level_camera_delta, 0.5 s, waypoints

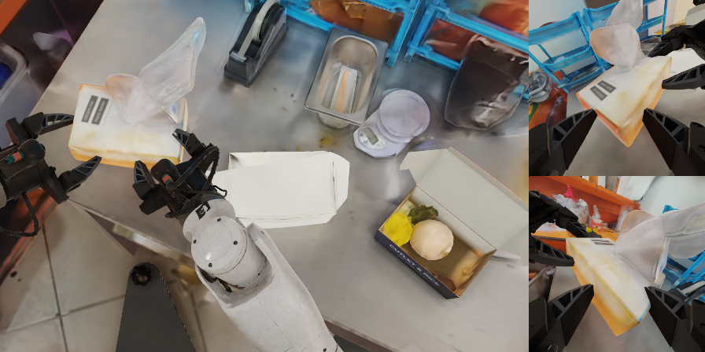R -173 897 360, -52 35 78, 75 -24 61, 66. L -295 889 375, 64 45 62, 56 28 -78, 75. Camera 1028, 0 94 33, 100 0 0

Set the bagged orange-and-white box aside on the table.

R404528527500490501498 L411531520499493500498
